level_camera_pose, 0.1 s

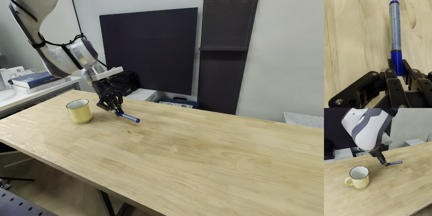R -216 350 619, 47 82 -31, -56 1 -83, 17. Camera 393, -3 48 88, 100 6 0
R446588405547582469444501417017

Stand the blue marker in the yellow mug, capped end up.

R444569404525591468421500438000
